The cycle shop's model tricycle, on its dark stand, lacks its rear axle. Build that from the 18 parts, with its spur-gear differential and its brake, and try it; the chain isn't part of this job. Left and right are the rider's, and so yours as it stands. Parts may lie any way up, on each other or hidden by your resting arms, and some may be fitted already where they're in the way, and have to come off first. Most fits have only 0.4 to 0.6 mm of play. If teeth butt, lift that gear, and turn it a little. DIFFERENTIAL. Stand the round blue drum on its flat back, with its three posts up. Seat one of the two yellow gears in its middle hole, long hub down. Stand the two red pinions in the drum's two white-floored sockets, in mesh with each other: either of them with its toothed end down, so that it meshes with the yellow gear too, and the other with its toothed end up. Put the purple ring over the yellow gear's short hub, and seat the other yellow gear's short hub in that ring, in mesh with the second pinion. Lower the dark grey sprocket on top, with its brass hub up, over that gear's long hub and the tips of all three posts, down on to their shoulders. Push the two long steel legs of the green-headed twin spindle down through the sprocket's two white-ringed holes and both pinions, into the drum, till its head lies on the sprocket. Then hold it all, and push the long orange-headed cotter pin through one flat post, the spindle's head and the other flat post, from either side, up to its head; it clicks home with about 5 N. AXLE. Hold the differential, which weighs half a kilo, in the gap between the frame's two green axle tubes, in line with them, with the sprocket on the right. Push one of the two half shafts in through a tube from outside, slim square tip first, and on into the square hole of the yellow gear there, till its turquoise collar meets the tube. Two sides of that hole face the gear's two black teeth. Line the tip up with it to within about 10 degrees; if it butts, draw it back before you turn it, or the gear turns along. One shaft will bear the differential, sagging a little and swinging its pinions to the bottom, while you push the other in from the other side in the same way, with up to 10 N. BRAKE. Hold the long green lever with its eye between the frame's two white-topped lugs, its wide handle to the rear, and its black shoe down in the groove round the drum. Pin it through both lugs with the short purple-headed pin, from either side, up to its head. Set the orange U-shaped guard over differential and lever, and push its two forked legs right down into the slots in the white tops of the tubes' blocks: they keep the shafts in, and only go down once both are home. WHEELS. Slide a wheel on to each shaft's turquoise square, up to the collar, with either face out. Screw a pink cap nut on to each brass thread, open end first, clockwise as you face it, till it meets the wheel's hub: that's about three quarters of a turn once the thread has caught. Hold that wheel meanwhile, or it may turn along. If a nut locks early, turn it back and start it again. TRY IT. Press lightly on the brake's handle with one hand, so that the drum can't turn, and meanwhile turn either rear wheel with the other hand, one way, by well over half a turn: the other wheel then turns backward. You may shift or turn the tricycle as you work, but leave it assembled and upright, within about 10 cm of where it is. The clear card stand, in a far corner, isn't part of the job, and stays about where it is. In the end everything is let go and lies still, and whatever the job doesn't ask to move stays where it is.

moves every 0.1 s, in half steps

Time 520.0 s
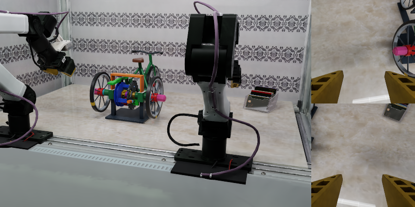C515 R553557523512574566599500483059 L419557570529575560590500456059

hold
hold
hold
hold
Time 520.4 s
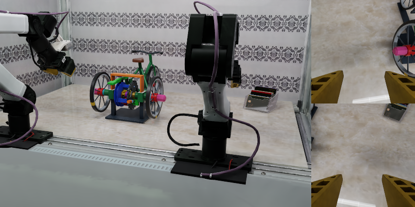C515 R553557523512574566599500483059 L419557570529575560590500456059

hold
hold
hold
hold
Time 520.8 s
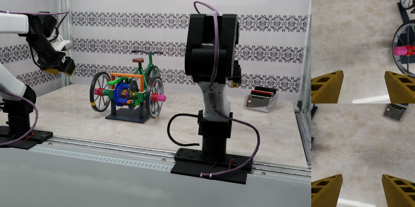C515 R553557523512574566599500483059 L419557570529575560590500456059

done
